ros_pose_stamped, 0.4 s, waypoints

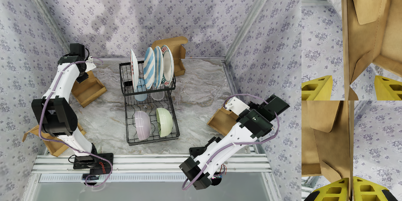R 122 -437 251, 52 -48 -71, 52 -48 70, 2. L 428 387 209, 44 47 -77, -57 -52 -64, 45. Camera -141 9 852, 50 -3 -86, -6 -100 -1
right_pose: {position: {x: 0.1221, y: -0.4369, z: 0.2508}, orientation: {x: 0.847, y: 0.371, z: 0.154, w: 0.348}}
right_gripper: {position: 0.0021}
left_pose: {position: {x: 0.4280, y: 0.3867, z: 0.2088}, orientation: {x: -0.863, y: 0.372, z: -0.115, w: 0.322}}
left_gripper: {position: 0.0445}

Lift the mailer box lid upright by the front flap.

right_pose: {position: {x: 0.1514, y: -0.4719, z: 0.2175}, orientation: {x: 0.856, y: 0.358, z: 0.148, w: 0.343}}
right_gripper: {position: 0.0000}
left_pose: {position: {x: 0.4096, y: 0.3584, z: 0.2608}, orientation: {x: -0.860, y: 0.373, z: -0.129, w: 0.324}}
left_gripper: {position: 0.0447}
